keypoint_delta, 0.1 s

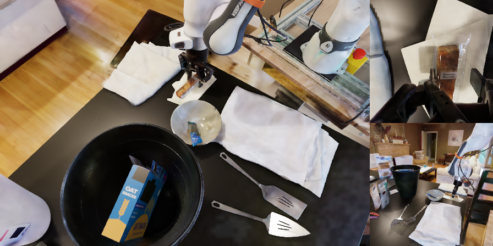R 37 713 542, 0 99 -13, 78 -8 -63, 50. Camera 737, 0 89 46, 100 0 0

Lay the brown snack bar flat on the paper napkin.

R499501498504500497497500503
